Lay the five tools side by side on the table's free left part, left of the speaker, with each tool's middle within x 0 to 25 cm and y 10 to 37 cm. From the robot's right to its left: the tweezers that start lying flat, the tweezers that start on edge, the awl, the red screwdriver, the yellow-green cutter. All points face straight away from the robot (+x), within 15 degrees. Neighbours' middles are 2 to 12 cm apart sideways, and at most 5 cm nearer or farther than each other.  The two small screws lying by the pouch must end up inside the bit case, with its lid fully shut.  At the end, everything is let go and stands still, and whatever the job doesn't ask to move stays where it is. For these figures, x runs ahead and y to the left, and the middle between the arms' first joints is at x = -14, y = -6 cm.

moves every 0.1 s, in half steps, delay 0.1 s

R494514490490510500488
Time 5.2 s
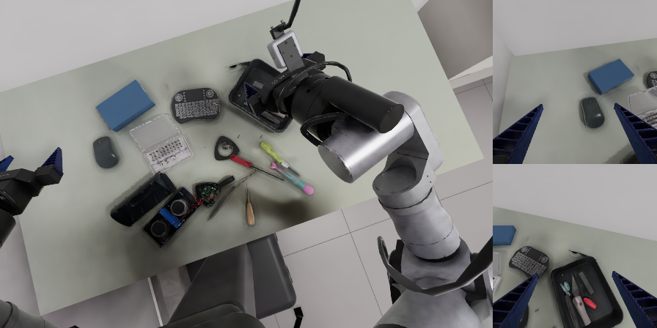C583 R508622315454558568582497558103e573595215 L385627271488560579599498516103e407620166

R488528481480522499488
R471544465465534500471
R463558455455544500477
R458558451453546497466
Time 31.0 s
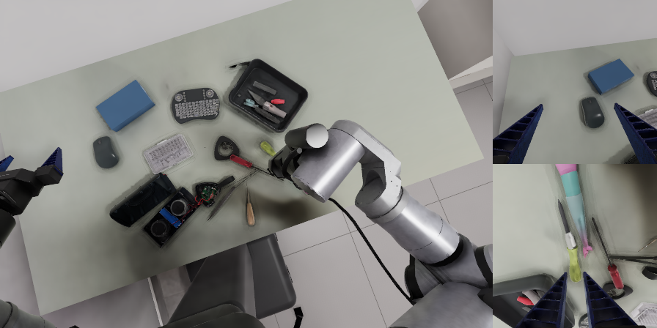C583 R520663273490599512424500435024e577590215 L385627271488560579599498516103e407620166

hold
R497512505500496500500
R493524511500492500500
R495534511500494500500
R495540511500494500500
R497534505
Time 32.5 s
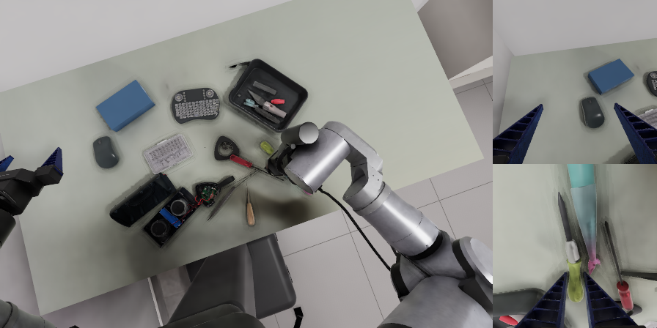C583 R519674275489599511428500430020e574594216 L385627271488560579599498516103e407620166

R500498500500500500485
R500500500500500500485
R500500500500500500485
R500486500 L511506498498490489495
R500470500 L521514499495478478495
R499438504504490499490 L539520499492466463489e523502524
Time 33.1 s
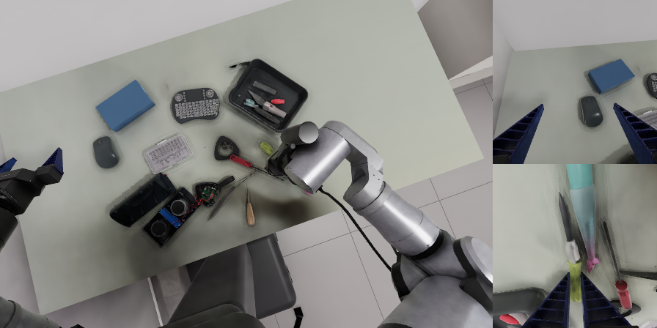C583 R519672274489599511428500430015e574593217 L386628270486562577597493522100e409620167

R499412504507482497490 L548524499493456451491e525500526
R455420506513460497490 L552528498491456451487
R410436506519442496490 L554530498489454450490
R378466503519440496490 L551530500489454450487e491496521
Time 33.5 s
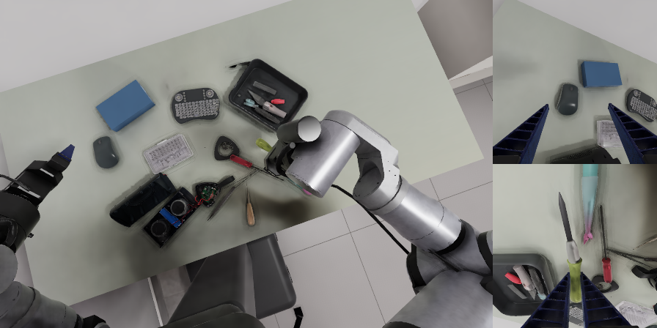C583 R513657275489598515445506417015e575589222 L395634269486572568576464554084e415620173

R368490504518444494490e423546566 L552530498491456451491e488498516
R362500501515446495490e409548565 L548530497488456452487
R361500505515448495490 L550532495489454450490
R365500506516448493490 L552530498489454450486e493498505
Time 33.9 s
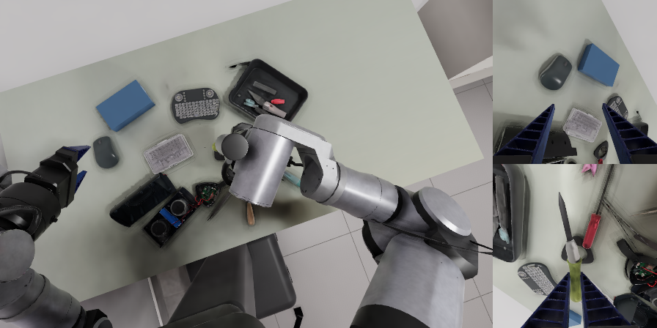C583 R486654276485596522484520403015e560596235 L405640269493581558534447578068e415620177

R366500504515446495490 L550532495489454450490e489500502
R368502504515448495490 L546530496488454452487
R367502506518450494490 L548532495489454450491
R386500505515456495490 L542528495491460457490e495502485
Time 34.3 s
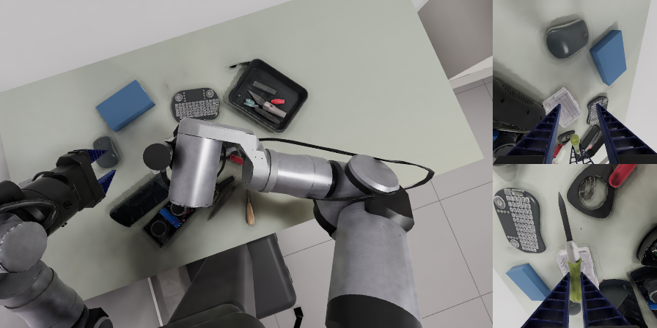C583 R457655277478594526524531408015e540598247 L416646268506586551484450585050e415620177

R407500503511464496490 L532524493492468465494e491502484
R439502505507476495490 L522516495495478478494
R460502503505486497490e463502502 L513512497497486487500
R481502502502494498490e482506496 L510506500498494491500e489500495
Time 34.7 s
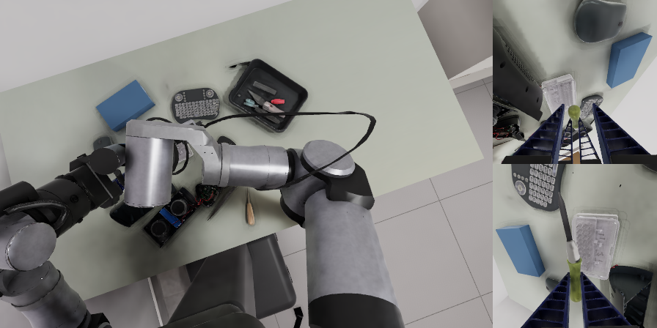C583 R440655277474593528545537419015e526597251 L422650267514586549455461581041e415620174

R495498503 L502504498e480500497
R501498504
hold
hold
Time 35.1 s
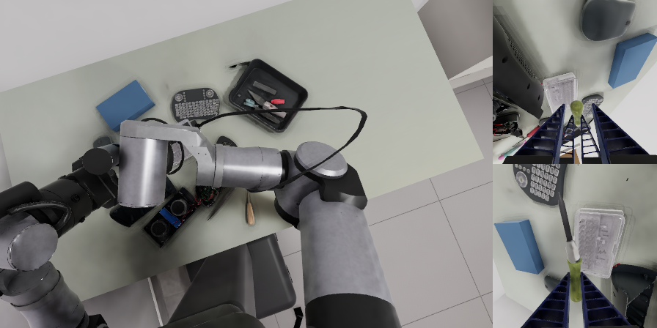C583 R438655277474593528547537420015e523597251 L423651267516586549453463580040e413620174

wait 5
L514508511
L530518523
L535518525e484496515
L530518521e470496514
L515514514
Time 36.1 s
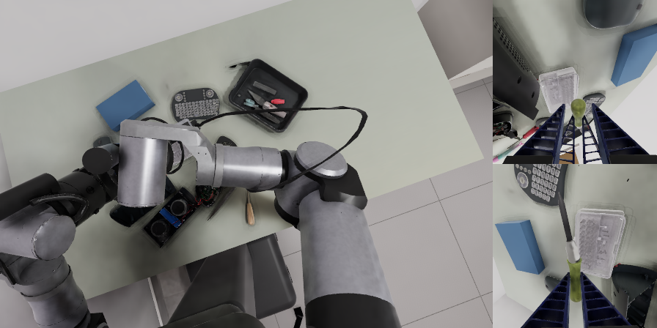C583 R438655277474592528547537420015e523597251 L428654271516586549452463580040e413620176

L512508509
L503502505500500500460e480496506
L503500503500500500460e479496503
L498500502500500502476
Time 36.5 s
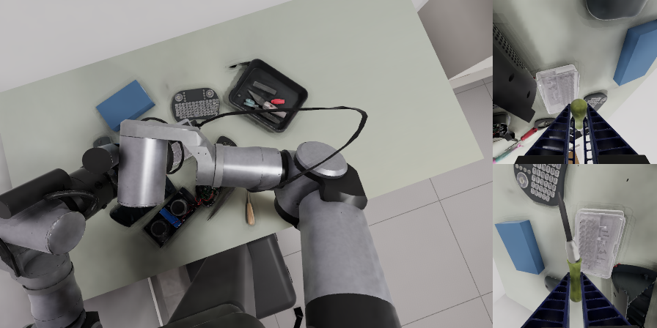C583 R438655277474593528547537420015e523597251 L430655273516586549453463580023e410619177

L500500500500500502478
L498500500500500500478
L498500498500500500478
R500500500500500500514
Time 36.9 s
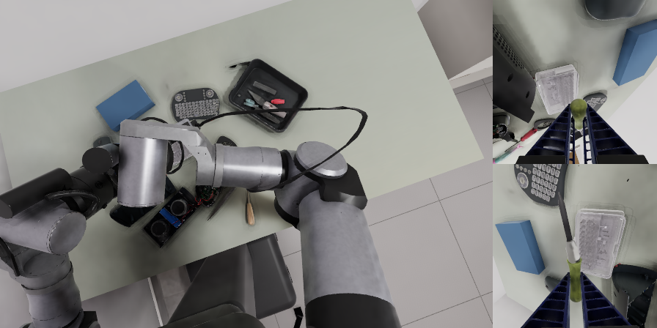C583 R438655277474592528547537420015e523597251 L430655273516586549453463580022e409619177

R500500500500500500514
R500500500500500500511
hold
hold
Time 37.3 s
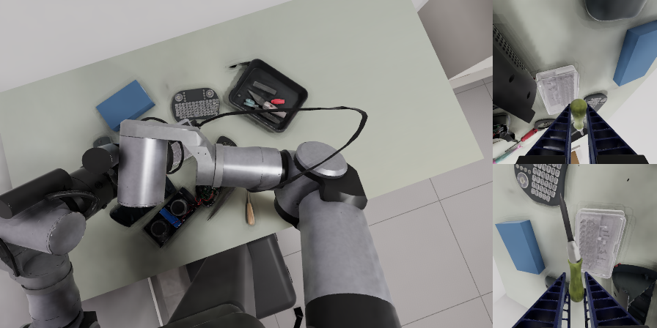C583 R438655277474592528547537420028e524597251 L430656273516586549453463580022e409619177

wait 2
R506478491 L487502493500494498490
R512454482 L475502484499486496490
R552464479489524504500 L448504469498472491490e472500461
R597486479478548505500 L432504458496464489490e463500446
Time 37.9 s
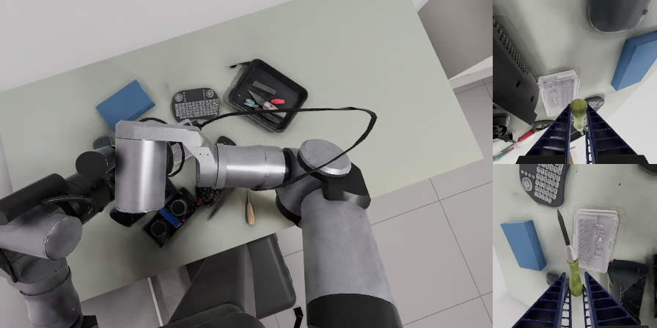C583 R441649276475593528543536417028e526597251 L426656270514586550445465576022e408619173

R619510482475556502500 L412508445496456489490
R617516484476556505500 L403506439497446485490
R619520484474556504500 L392508432496442483490
R621522485474556504500e596490456 L394508435496444483490e485488433
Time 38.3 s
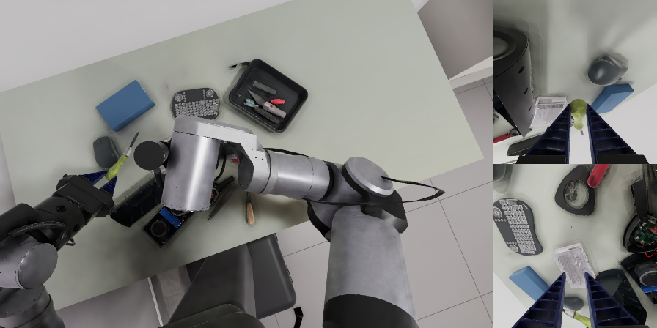C583 R465651273482596520504521402028e543599244 L407657258505586550419473553022e405619160

R620522488477556503500e599478455 L394508435496444483490e477486437
R620522487477554503500 L392508432495444485490
R593532489483540504500 L394508433497444485490
R570544491487530501500 L396508433498444483490e491488461
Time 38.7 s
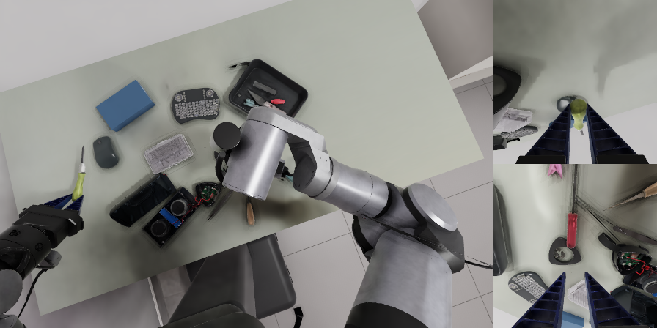C583 R489656271485598510465504406028e560597234 L385659244495588548402486515022e404617148

R541542491492516500500 L396510433496444483490e481486467
R522534495 L393514430493444484490
R509518498 L426532436489458487490
R503506497 L458550443484474488490
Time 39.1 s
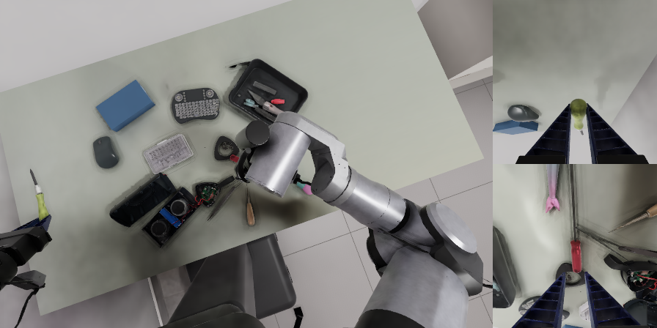C583 R497662270486599507456500410028e566597228 L365662231488590541403498476022e402615143

R501502496 L489554460486488491490e482492488
R501502496 L502548472487496495490e481490485
R501502496 L508534481491500496490
R499502496 L504520491
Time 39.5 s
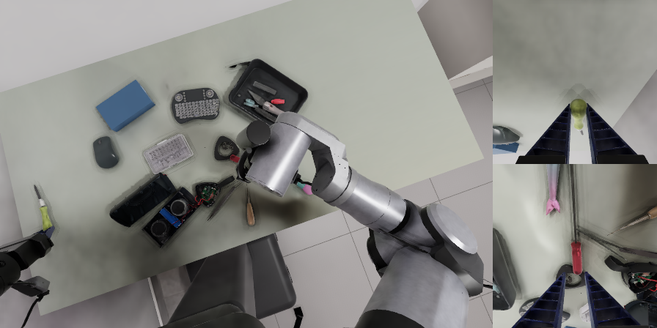C583 R497663270486599507456500410028e566597228 L362671223490595531405500468022e400614141

L501508496498500500514
L502504498498500500509
L502502500500500500506
hold
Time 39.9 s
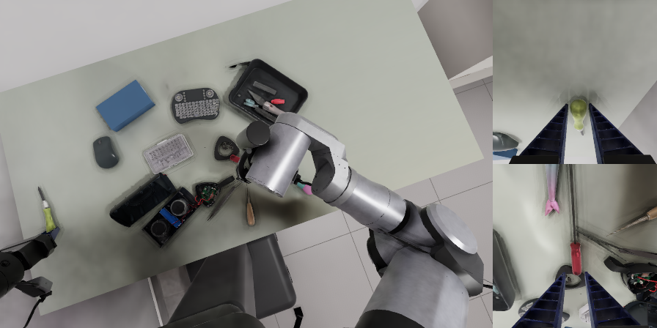C583 R497663270486599507456500410028e566597227 L362673222490595530405500468031e400614141

Le492496498
Le492496498
hold
hold
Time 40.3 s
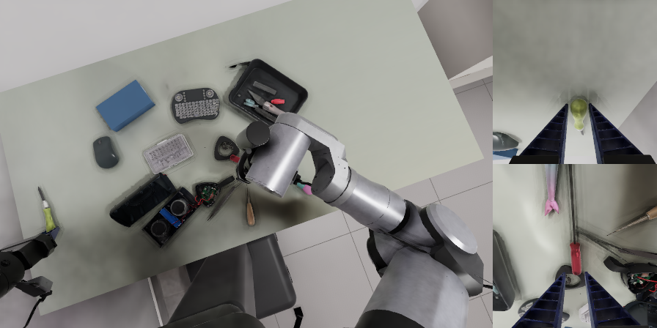C583 R497663270486599507456500410028e566597227 L362673222490595530405500468031e399614141

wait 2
R502512498500498500500 L500484500
R505526497 L498468502
R507538495498498500500 L491450512507500504500
R505542497498496500500 L486440524517500506500
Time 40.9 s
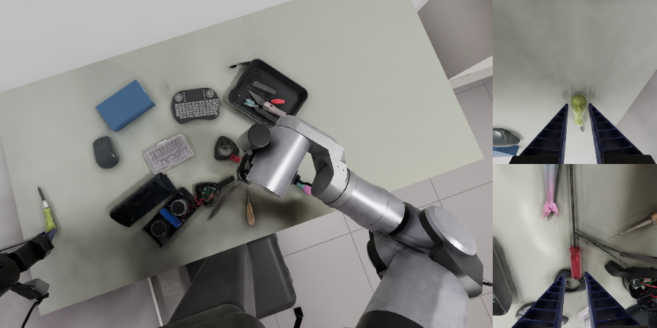C583 R497666269485599507457500410028e566598226 L362669222490595530405500468031e398613140

R504534499 L487448522517500506500
R502526498 L488460516513500505500
R502516500 L493472511509500504500
R502510498 L494482507505500503500
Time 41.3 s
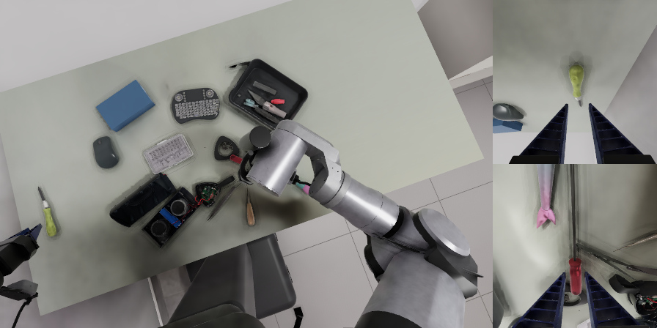C583 R498673269485599506458500409028e565599225 L360660226487591540405500468031e398612139

R502506500 L497492503e492494492
L500496502e492494492
hold
hold
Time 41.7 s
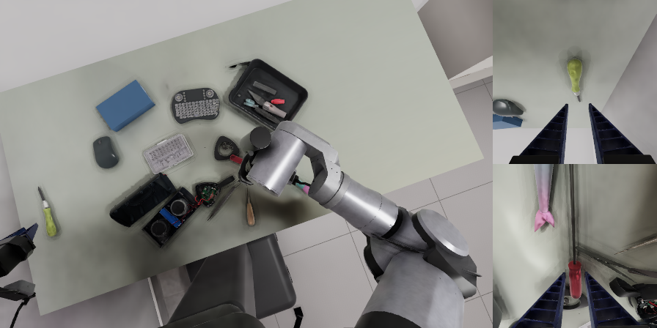C583 R498673269486599506458500409028e565599225 L359658227486590541405500468031e397612138

hold
hold
R500500500500500500471
R500500500500500500471
R500500500500500500485
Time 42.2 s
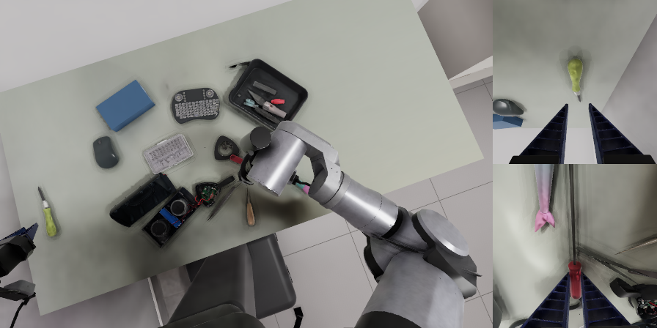C583 R498674269486599506458500409016e565599225 L359658227486590541405500468031e397612138

R500500500500500500484
R500500500500500500484
R500486500 L520498513501512504500
R500474500 L539498525503524507500
R497442503504492499490 L568496544504540511500
R497416505508486500490 L586494555502552517500
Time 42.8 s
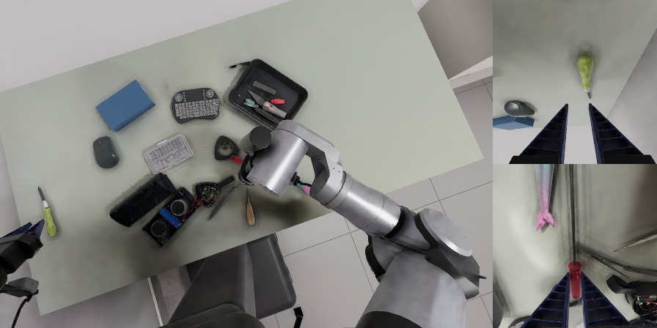C583 R498670268486599506459500409016e565598226 L365658231488589544402497480031e397612138

R458416513518466500490 L597492561502556517500
R425430516523450497490 L596490563505556515500
R392464514523448499490 L596490563505556515500e494514544
R379492519521452499490 L595492561504556517500e496516552
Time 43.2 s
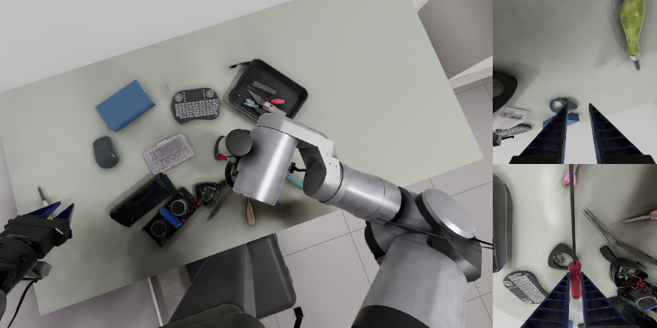C583 R488656271485598514485512402016e561595235 L385656243496587549403484521031e394612143

R376506515519454498490 L596492563505556515500
R375506518519456498490 L595494561502556517500
R376506515519456496490 L595492561502556517500
R377504519519456496490 L595492561504556517500e498508582
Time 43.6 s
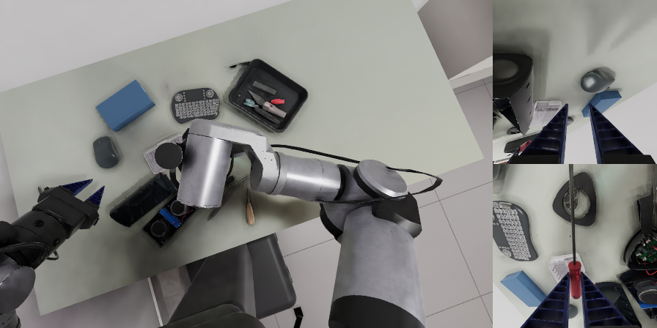C583 R462656274480595522519526406016e543599245 L405655255507586551423472557031e391614156

R396504515515462497490 L578494553503546515500e506506573
R416504516515470497490 L568496544502538511500
R444504512511480498490 L544496531502526509500
R462502506506488499490e467502501 L530498519501516504500
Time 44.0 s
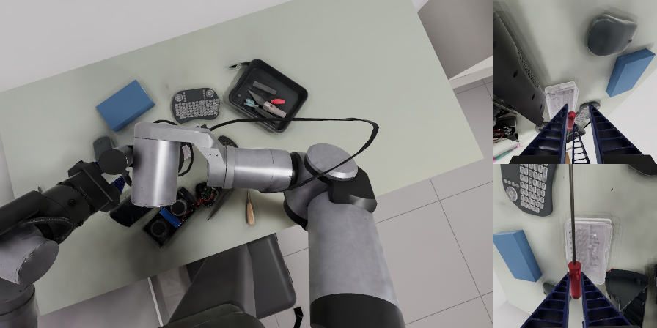C583 R441657277475593527543536417016e527598250 L420654265514586549448464577031e390615170

R483500504e482504496 L514500509500508502500
R493498503 L505500503
R501496506
R499496504
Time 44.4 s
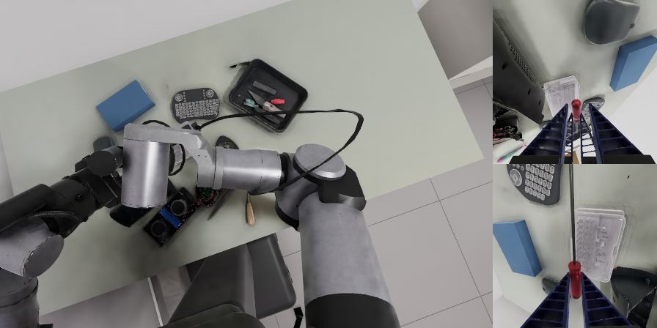C583 R438658277474592528547537420016e524598250 L423653267515586549453463580031e391615173

R500496502
R500496502
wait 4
L513508513
L527518525
L533520524
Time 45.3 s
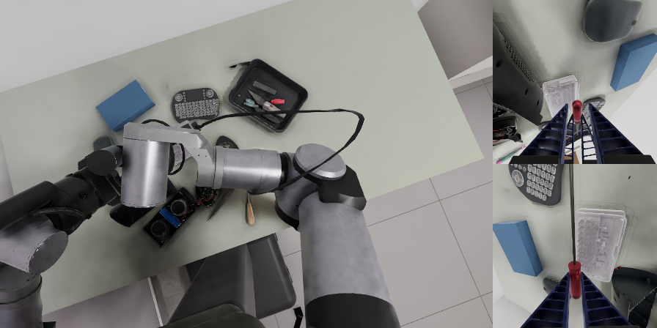C583 R438657277474592528547538420016e524598250 L425655269515586549453463580031e392615175

L528518521
L519512515
L510508509
L505504505500500500469e491496504
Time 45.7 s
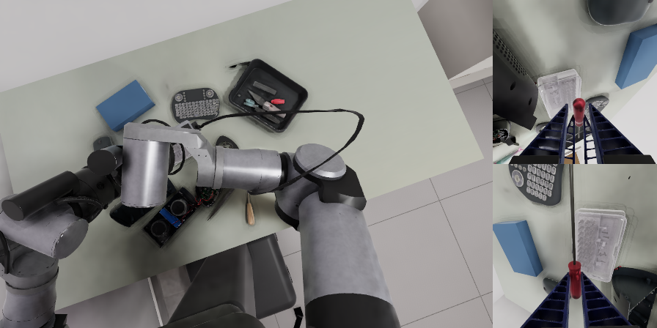C583 R438657277474592528547538420016e524598250 L430658272515586549453463580031e395616178

L502500502500500500469e487496503
L498500500500500500484
L498500498500500500484
L498500498500500500484
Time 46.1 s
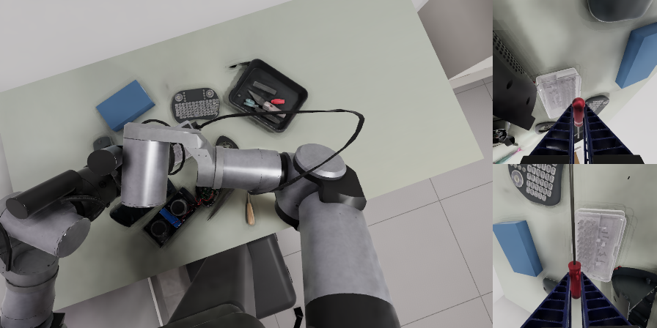C583 R438657277474592528546537420016e524598250 L430658273516586549453463580017e394615179

R500500500500500500516
R500500500500500500516
R500500500500500500512
hold
hold
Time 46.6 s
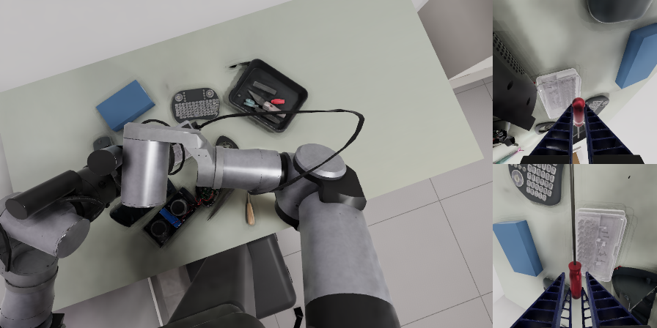C583 R438657277474592528546538420031e524598250 L430658273515586549453463580017e394615178

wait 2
R506478491 L488502491500492498490
R511456480 L473502482499484496490
R545462457493476494500 L446502465498468491490
R580480436489452487500 L428502455497456487490
R601498437489448485500 L410506436496446483490
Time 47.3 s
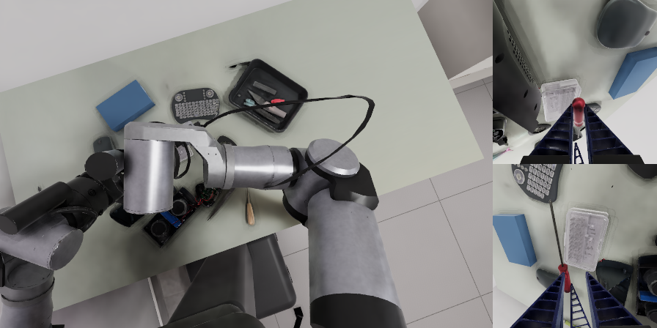C583 R445651271474594522558533426031e529595252 L423659267512586550438467571017e395616170

R601508435487446485500 L396504427496436483490
R605512436487446485500 L388504423496434483490
R603512435487448485500 L394504424496434481490
R604512433485448484500 L392506424496434481490
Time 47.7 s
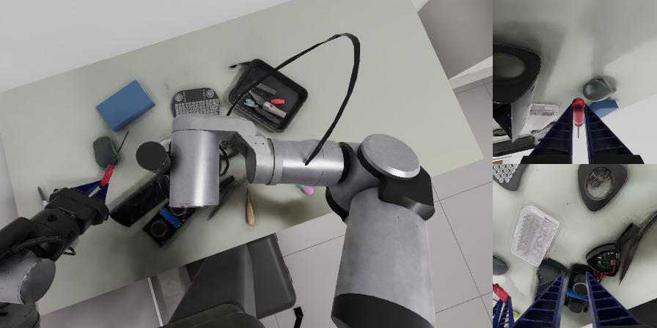C583 R467652257480598504587519454031e546589252 L401660252500587550409480535017e398616153

R604514433486446482500 L392506424494434480490
R605516434488448483500 L393506422494434480490
R606516432487450485500 L393506422496434483490
R585528444489464487500 L422528431489450485490e496490474
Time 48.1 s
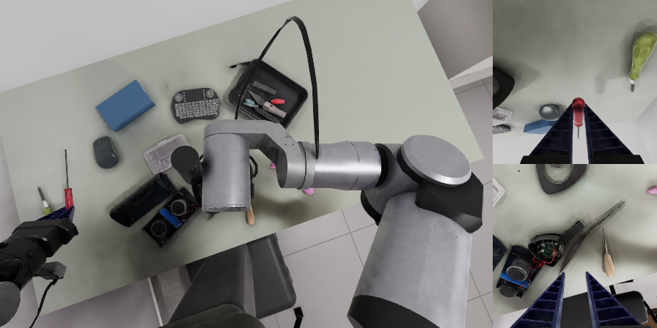C583 R489655244494599490599506491031e556584250 L379661236490589544401495488017e403615142

R564540455492474490500 L454546440485468486490e483490484
R539538472495486495500 L482552455483486492490
R521532482 L499550467487496495490
R510518492 L506534483490500498490
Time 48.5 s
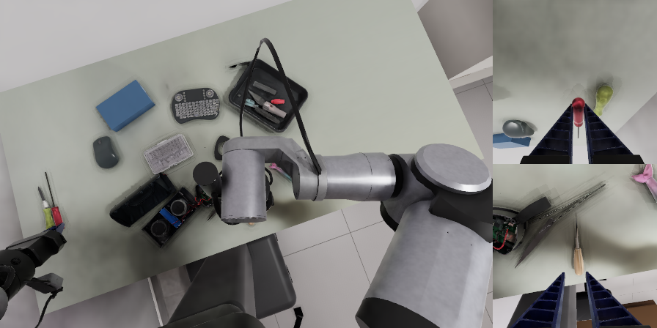C583 R500662237501599485600500508031e561583247 L371669226489594533405500468017e402614139

R506506493 L503522488494500499490e483494494
R503502497 L503510497498500500514e483492494
R501502496 L499504496498500500509
R501502496 L500502500500500500506
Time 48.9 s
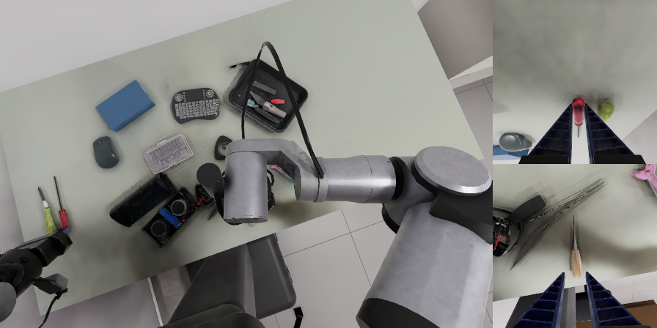C583 R500663237501599485600500507031e562583247 L372673223490595530405500468022e400613138

R501502496e501492504
Re501492504
hold
hold
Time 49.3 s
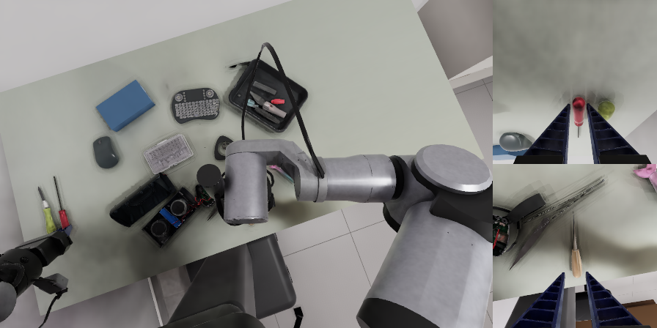C583 R500663236501599484600500507031e562583247 L372673224490595530405500468025e400613138

hold
hold
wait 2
R502512498500498500500 L500484500
R503524495500494500500 L500468500
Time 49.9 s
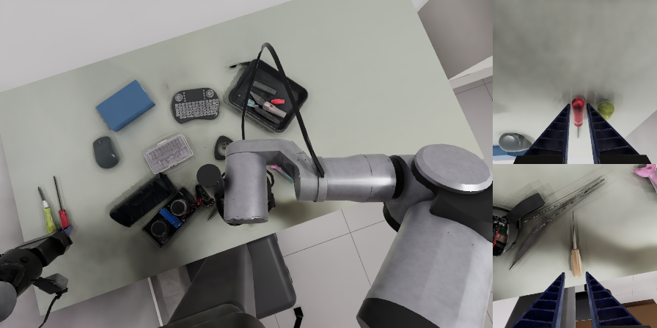C583 R501664236501599484600500508031e562583247 L372673223490595529405500468025e400613138

R504536493500492500500 L493450513508500502500
R502542492500494500500 L488438524517500506500
R503536495 L487446522517500506500
R501526496 L490460518513500505500
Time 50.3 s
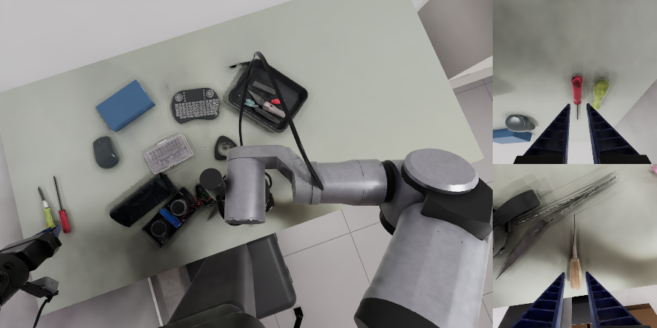C583 R501671235502599485599500512031e561585246 L370663226488593536405500468025e399612138

R500516500 L491474512509500504500
R500510500 L494482507508500502500
R500504500 L498490502
L500496502e491496496
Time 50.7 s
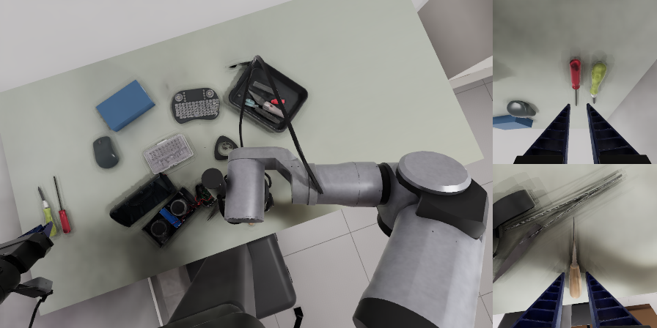C583 R501673236502599485599500512031e561587245 L369659228486590542405500468025e399612136

Le490496498
hold
hold
hold
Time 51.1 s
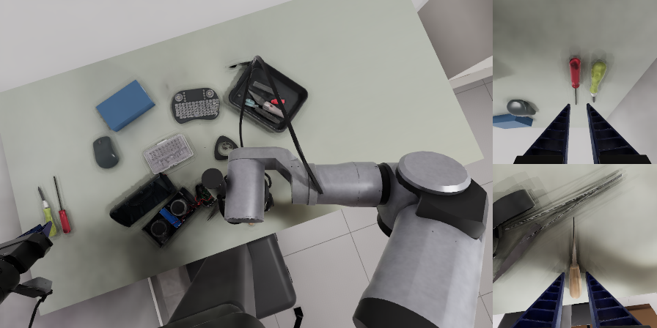C583 R501674236502599485599500512031e560587245 L369658228486590542405500468025e399611136

R500500498500500500469
R500500500500500500469
R500500500500500500484
R500500500500500500486
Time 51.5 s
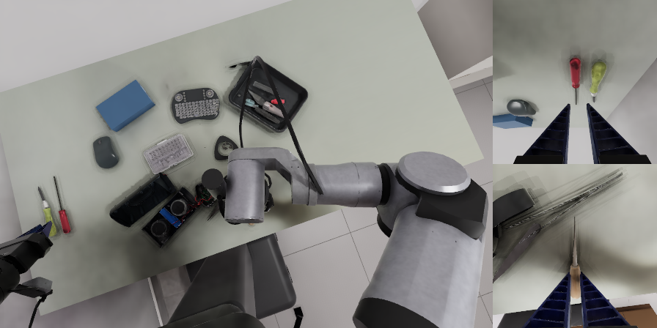C583 R501674235502599485599500512014e561587245 L369658228486590542405500468025e399611136

R500500500500500500486
R500500500500500500486
R500488500 L514498509499508504500
R500474500 L530498519501518506500
R497442503501506504490 L551494536502532511500
R497416505505514507490 L563492547501540515500
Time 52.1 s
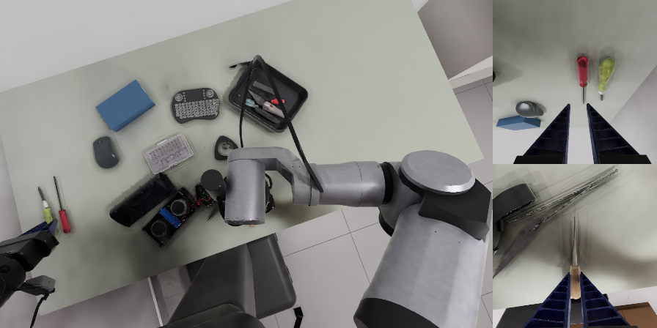C583 R501670235502599484599500511014e561585245 L373658231487589543403497477025e398611137

R463420528510530510490 L574492554503542515500
R428434547511542517490 L572492551503542515500
R405466564511542517490 L573492550503544515504
R393494572511540515490 L570492551503542515500e500516545
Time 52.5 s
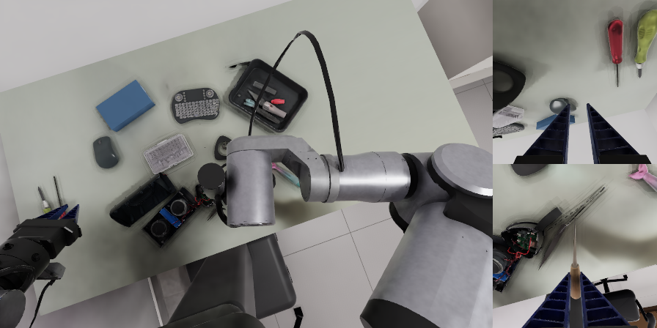C583 R492656241490599491599508486014e562581247 L388657241491588548401486508026e395613142

R390504575511540515490e436550510 L572494551501542515500e504518552
R392502576509540514490e433548507 L575494550501542513500
R395502574509540514490 L571494549501542513500
R392504576509540514490 L569494549501542515500
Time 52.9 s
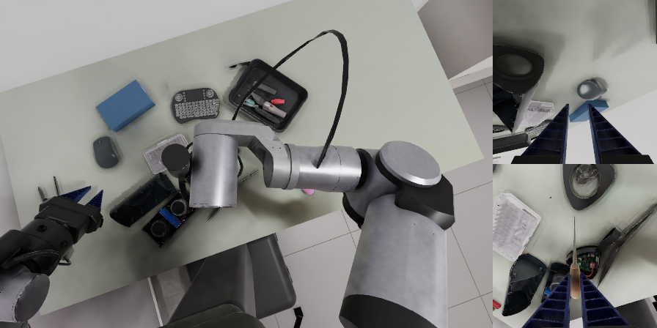C583 R469656256479598503589520459014e549590250 L403655251498586550411476538028e394615152

R393504574509540514490 L570494551503542515505
R395504574509540514490 L570494551503542515505e507506567
R410504561508534512490 L558494542501536515500e511504560
R427504551506528510490 L551494536502528511500
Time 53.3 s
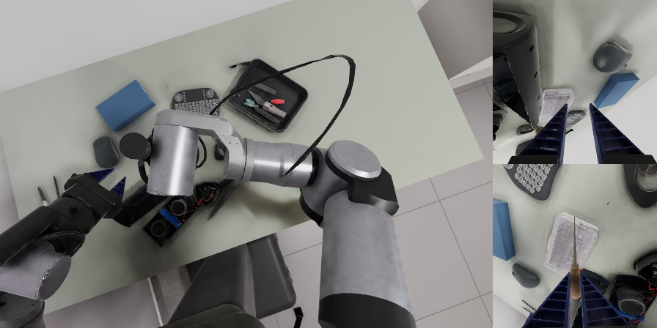C583 R446657271471594517570533437014e533596251 L418654261504586551429466562033e393616165

R449502533503518507490 L533498526501520506500
R468502523502512502490e467510492 L523498518501514504500
R486500515502506500490e481510492 L510498510502506502500
R497498505 L503498505
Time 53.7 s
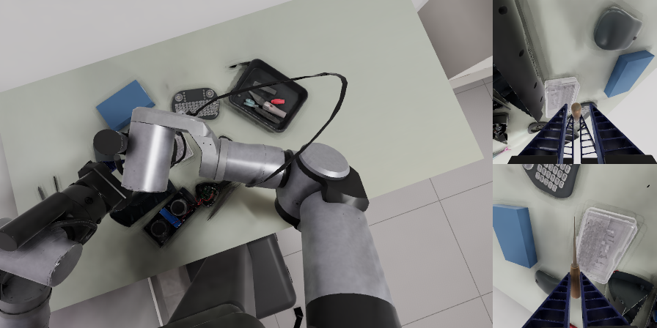C583 R436657278470593523561537430014e524598251 L424654266507586551440463571033e393616172

L500500502
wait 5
L511508515
L524516528
L528520529
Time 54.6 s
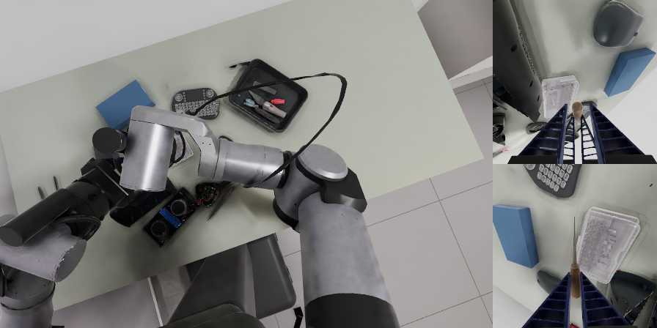C583 R436657278470593523560537429014e524598250 L426655268507586551440463571033e394616173

L523518526
L514512518
L510508510e488492518
L505504503500500500466e485492513
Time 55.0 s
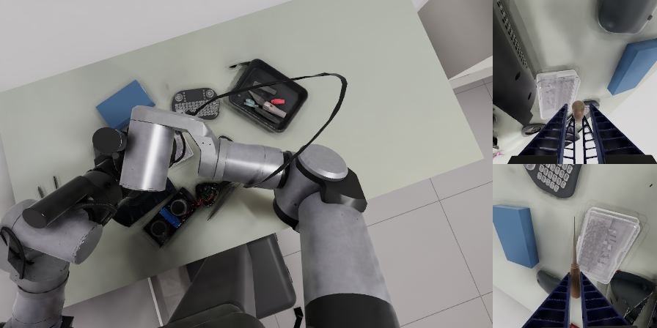C583 R436657278470593523560537429014e524598250 L430658273507586551440463571033e397616178

L500502500500500502466
L500500500500500500482
L500500500500500500483
L500500498500500500483
